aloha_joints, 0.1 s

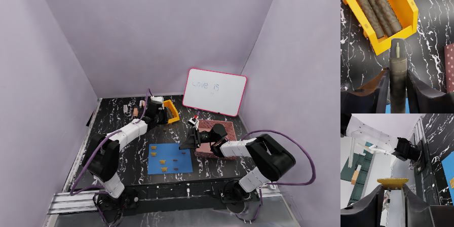R joints 28 91 29 69 -65 73, 194 -12 191, -7 100 3, 41 5 -91, 25. L joints -30 98 69 -9 -3 -25, 409 68 142, 73 -34 -60, -18 -93 31, 22. Camera -124 68 826, 64 -4 -76, -5 -100 1
[-0.518, 1.703, 1.208, -0.152, -0.058, -0.429, 0.26, 0.493, 1.594, 0.499, 1.209, -1.142, 1.270, 0.29]

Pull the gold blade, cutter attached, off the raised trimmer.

[-0.557, 1.825, 1.376, -0.219, -0.308, -0.462, 0.00, 0.507, 1.583, 0.491, 1.182, -1.109, 1.305, 0.00]
